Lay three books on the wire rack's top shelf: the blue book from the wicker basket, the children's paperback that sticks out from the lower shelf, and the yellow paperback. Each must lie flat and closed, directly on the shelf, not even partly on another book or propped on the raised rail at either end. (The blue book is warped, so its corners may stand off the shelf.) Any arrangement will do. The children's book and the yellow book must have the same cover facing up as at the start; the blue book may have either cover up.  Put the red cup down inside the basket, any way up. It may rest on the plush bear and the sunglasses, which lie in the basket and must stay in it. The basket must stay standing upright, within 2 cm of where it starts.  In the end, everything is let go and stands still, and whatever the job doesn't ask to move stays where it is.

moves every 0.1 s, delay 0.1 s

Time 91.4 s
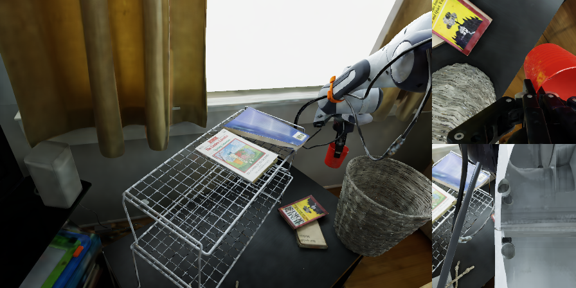C537 R631667457512599490543504590004e609537364

hold
R500495496497500499496
R500491494496500498496
R500479487490498496496
R500468481486497493496
R500454475481496490496
R500445471478495488496
R500439467476495487496
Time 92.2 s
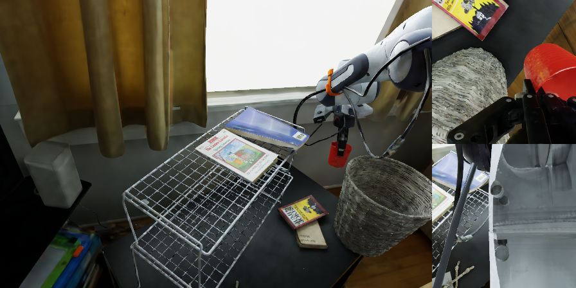C537 R631659452517596476540515590004e607536364

R501438465476495487496
R502439462476496488496
R504440460475496488496
R504440457474497489496
R504440456474497490496
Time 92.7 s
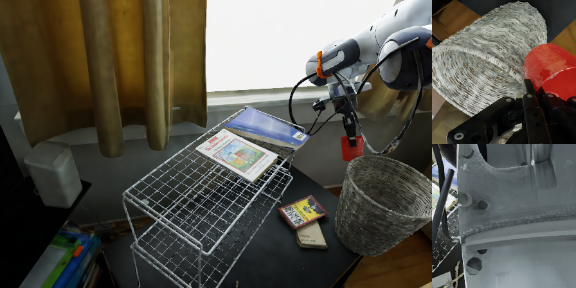C537 R631638439532580450540536584004e601535364

R504442456473499491496
R503445456473500491496
R502448456473502492496
R501452456474503492496
R500454457474504493496
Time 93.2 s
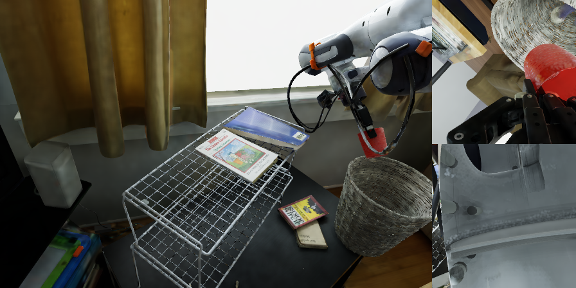C537 R631618423538558428547555569004e598537364

R500455458474505493496
R498457460475508494496
R497460462476510494496
R496463464478512494496
R496465465478513494496
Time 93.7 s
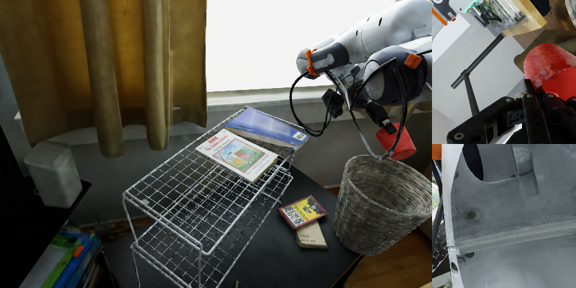C537 R631602405533528410560568543004e598542365

R496468467480515494496
R495471468481517494496
R494475470484519494496
R491479471486521493496
R490483473488523492496
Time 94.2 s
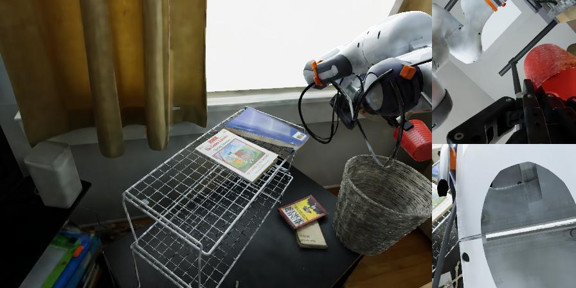C537 R629590392515498401572569509004e601546366

R489484474489524491496
R490489476492525490496
R491492478494526489496
R492496481497526489496
R492498483499526488496
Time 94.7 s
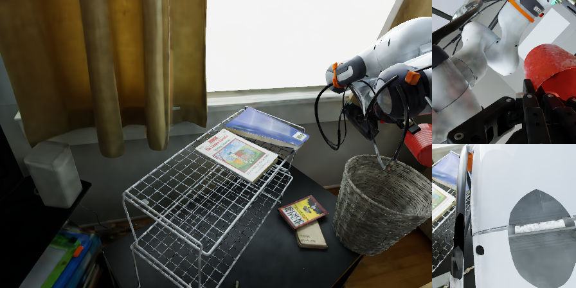C537 R627587383485487402579558480004e607546366

R492501486503526488496
R492504489506525487496
R494509492511524486496e493462494
R494513495514522485496e488459493
R494516498516521484496
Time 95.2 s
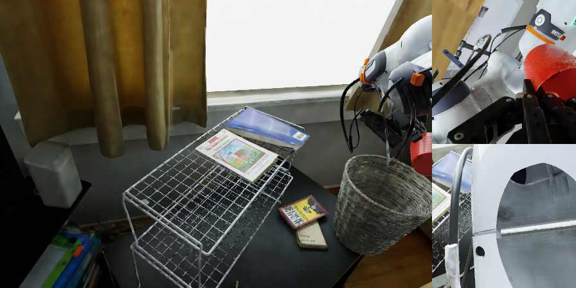C537 R627591380456494410578547459004e611541365

R493518500517520484496
R493520502518520484496
R494520504519520483496
R495519506519519484496
R495516506518517486496
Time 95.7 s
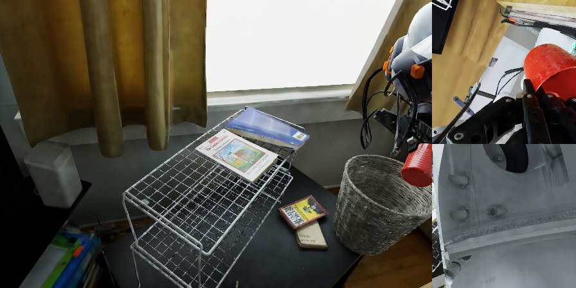C537 R629600381442521422579539452004e607532363

R494513506516515488496
R492507504512511492496
R492505504510510494496
R493505504510510494496
R495506505510510494496
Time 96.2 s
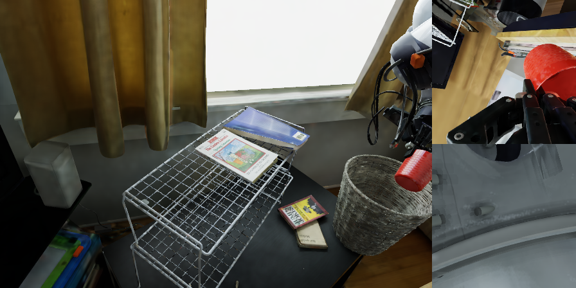C537 R630606383438539431579536449004e602525361

R496505506510510494496
R495502505509509495496
R494501505508509496496
R494501505508509496496e487484492
R494500505507508497496e489486492
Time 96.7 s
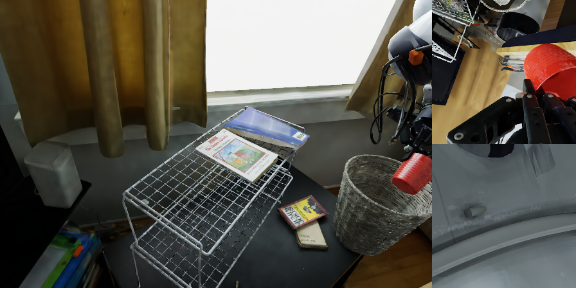C537 R631609384438547437578534448004e599523360

R495499504506507498496
R495499503505506498496
R496499503505505499496
R496498503505505499496
R496498504505505499496
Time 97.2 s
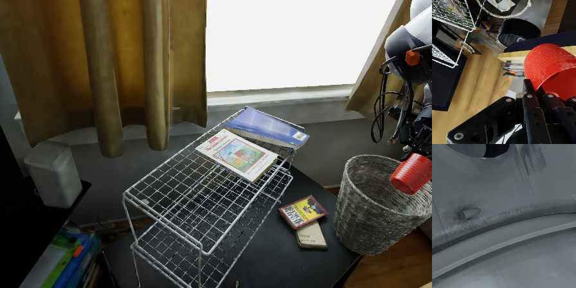C537 R630610384437549440578534447004e597522359

R496496503504504500496
R496495502503503500496
R497496501
R498498501
hold
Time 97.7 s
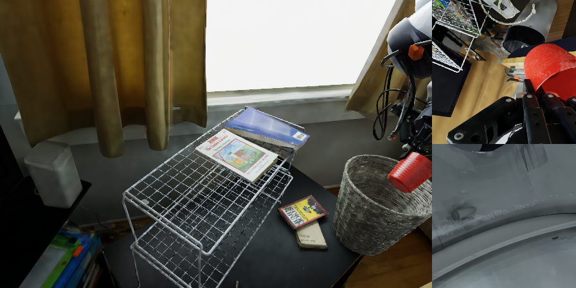C537 R629609385435552444576536445004e596519358

hold
R501502500
R501502500
R501502500
R501502500
R502502500
R502502500
R502502500
R501502500
R501502500
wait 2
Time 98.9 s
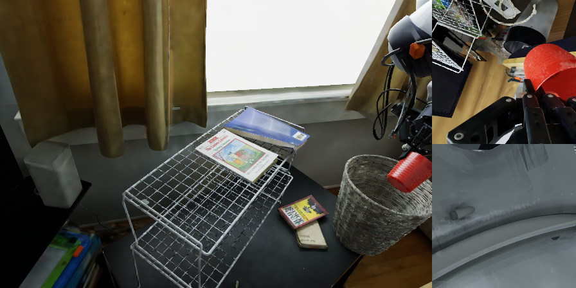C537 R629609385435552445576535445004e596519358

hold
R501499502
R501499501
hold
hold
hold
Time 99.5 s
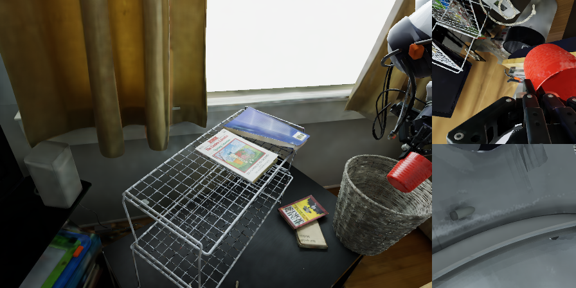C537 R629609385436552444576535445004e596519358

hold
R502501502501500499496
R502503504503500498496
R503509509508501495496
R503513513512501493496
R502516517517502490496
R501517518520503488496
R500515517522504486496
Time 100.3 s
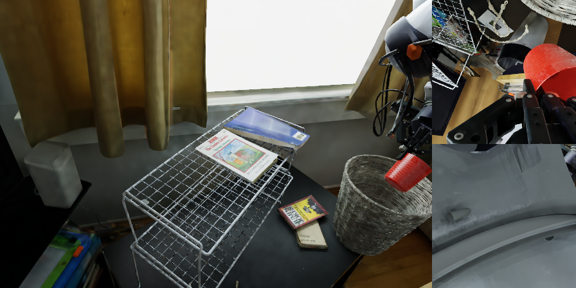C537 R632613390439561449578534448004e594519357

R500513515523505486496
R500509512522507486496
R502507509521509486496
R504505506519511486496
R505503504518514486496
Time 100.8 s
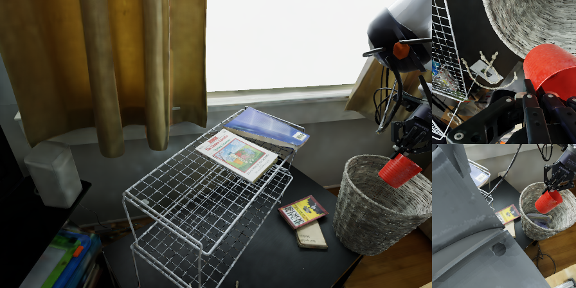C537 R635620399453583469583529452004e583515352

R505501502515517487496
R505500500512520487496
R504499499508523488496
R503498499506524489496
R501504499504523490496
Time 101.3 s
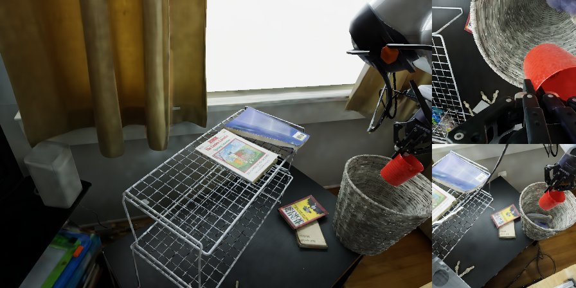C537 R639623403468594493577521439004e571512345

R501511498502522491496e472511489
R501525497501517493496e477519498
R504536495501513494496
R506537494500508494496
R506542494500505496496
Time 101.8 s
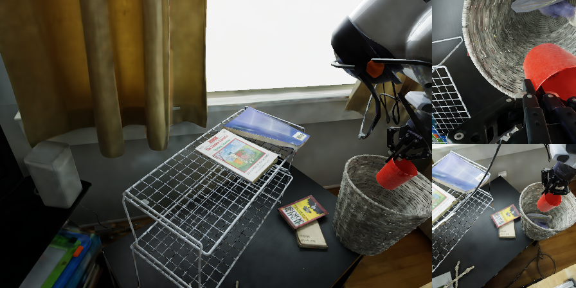C537 R638630405475597500564517425004e565516344

R506543495501504497496
R506545497501503498496
R507534499
R506534500
R505536501503499498496
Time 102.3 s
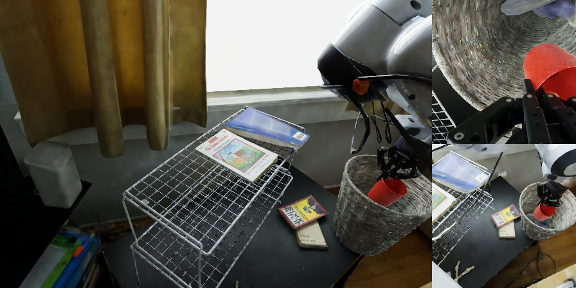C537 R638647402476597499560514421004e563525348

R503542501503498498496
R504533500503498498496
R505535498502498498496
R504536499502498498496
R503541498503498498496
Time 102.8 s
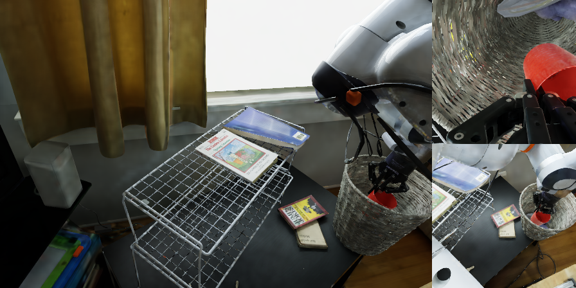C537 R636659402476597500560514421004e564532351

R505531499503498498496
R506531498502498498496e508514508
R507529500502498498496e510512509
R506529501503498498496
R507524502503498498496
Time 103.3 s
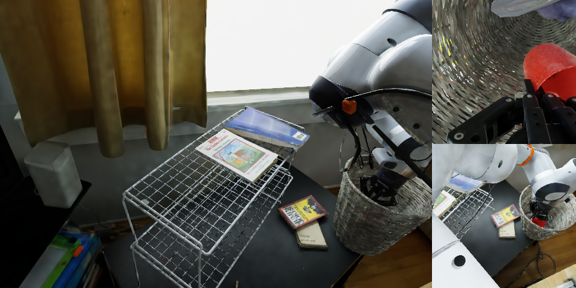C537 R634674400476597499560514421004e566539354

R509520501503498498496
R509517501503498497496
R509514502503498497496
R509512501503498497496e508503505
R509510501502498498496e509501505
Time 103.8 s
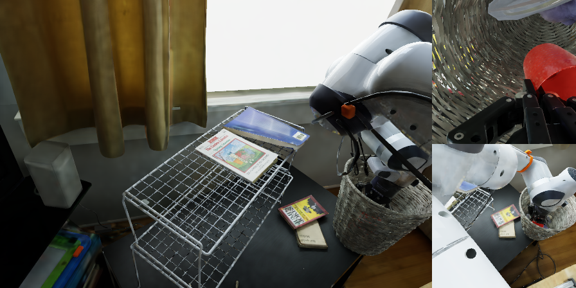C537 R634682400476597500560515421004e568544356

R509508501502499498496
R509506501502499499496
R509507500502498498496
R509506499502498498496
R508505499502498498496
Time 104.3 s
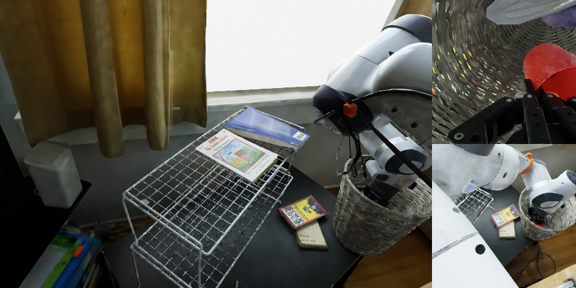C537 R634685401476597500559515421004e570545357

R508502499503498498496
R508501499503498498496
R508500499502498498496
R508499499502498497496
R507499499502499498496
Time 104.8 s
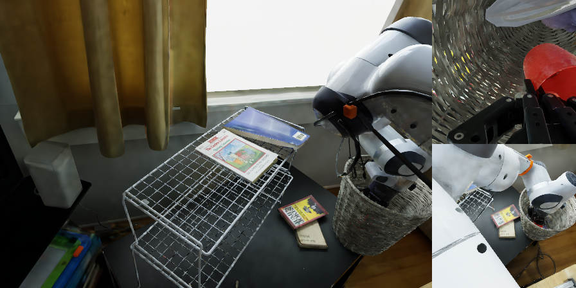C537 R635687401476597500560515421004e570546358

R505499499e503495501
R503498498
R501498498
R498497499
R497497499
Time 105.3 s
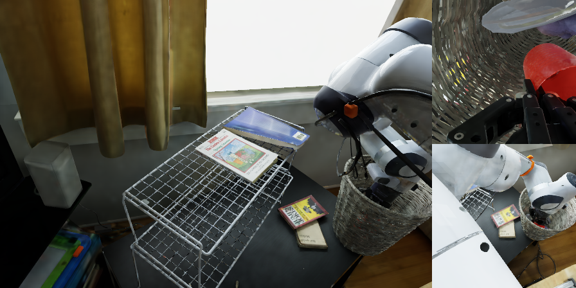C537 R637687401478598501561515422004e571546358

R497497499
R497496500
R497496500
R498497500
hold
hold
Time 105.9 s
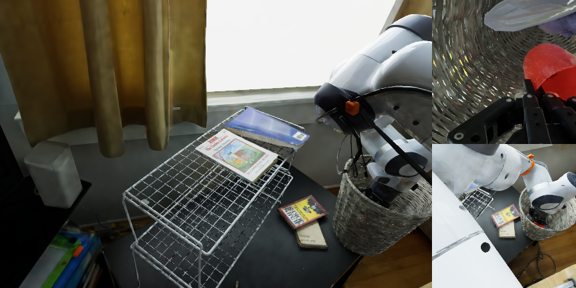C537 R636686401477597502561516422004e571545358

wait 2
R501504499
R501507500
R501508500
R502510501
R504512502
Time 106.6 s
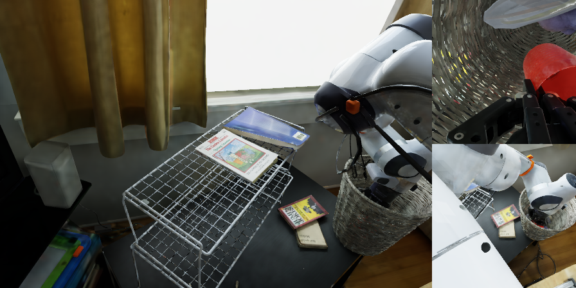C537 R635687400477597502561516422004e571544358

R504512502
R505513504
R505515505e509510505
R505515505e509511505
R505517505
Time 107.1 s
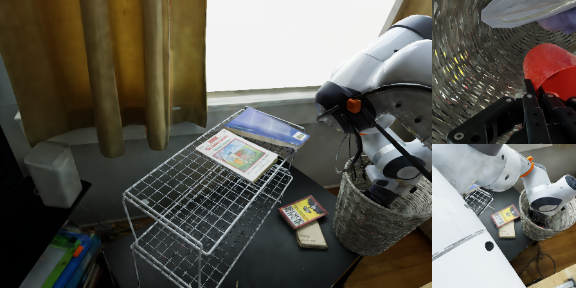C537 R635688399477597502561515422004e572545358

R504516505
R504515505
R505517504
R505518504
R505518503
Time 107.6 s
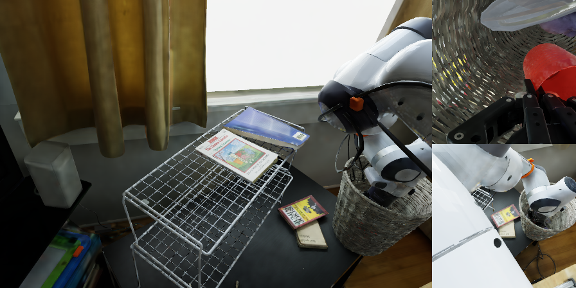C537 R635691400477597502560516422004e574545359

R505519503e508515505
R505520503e509516505
R505519503
R505519503
R506519503
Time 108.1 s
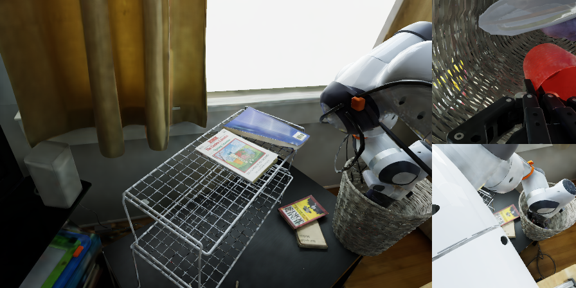C537 R635694400477597502560516422004e576547360

R505518502
R505519502
R505520502
R505520502
R505517502500500499540e507514503
